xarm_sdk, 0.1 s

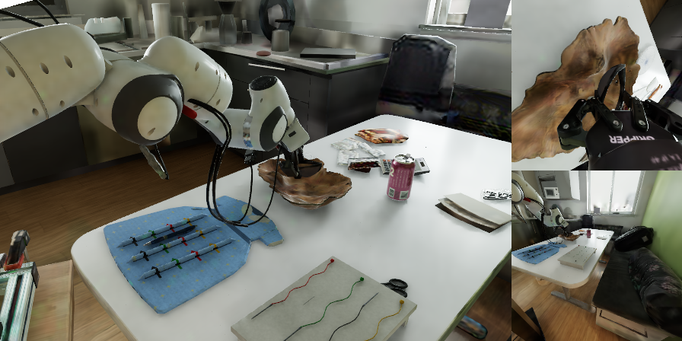R 781 443 61, 45 26 -86, 53 70 49, 59. Camera 277 -510 572, 32 84 -44, 93 -36 0
arm.set_servo_cartesian([780.5, 443.0, 60.7, 150.4, 10.2, 137.1])
arm.set_gripper_position(573)

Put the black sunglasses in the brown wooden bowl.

arm.set_servo_cartesian([780.3, 443.1, 57.9, 150.4, 10.2, 137.1])
arm.set_gripper_position(188)
